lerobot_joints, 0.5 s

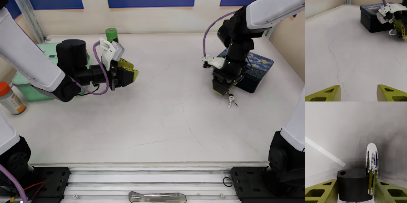R joints 8 106 65 -48 0 -31, 314 -259 22, 0 1 -100, 64 -77 -1, 31. L joints -23 101 26 59 37 9, 324 56 110, 47 -85 -23, -87 -49 1, 32. Camera -150 -21 477, 67 2 -74, 1 -100 -3
{"right_j1.pos": 8.2, "right_j2.pos": 105.8, "right_j3.pos": 64.6, "right_j4.pos": -48.1, "right_j5.pos": -0.4, "right_j6.pos": -30.9, "right_grip.pos": 33, "left_j1.pos": -22.9, "left_j2.pos": 100.9, "left_j3.pos": 26.5, "left_j4.pos": 59.2, "left_j5.pos": 37.1, "left_j6.pos": 9.2, "left_grip.pos": 35}

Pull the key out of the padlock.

{"right_j1.pos": 9.2, "right_j2.pos": 106.8, "right_j3.pos": 69.5, "right_j4.pos": -54.9, "right_j5.pos": 1.2, "right_j6.pos": -29.8, "right_grip.pos": 0, "left_j1.pos": -22.9, "left_j2.pos": 100.9, "left_j3.pos": 26.5, "left_j4.pos": 59.2, "left_j5.pos": 37.1, "left_j6.pos": 9.2, "left_grip.pos": 35}
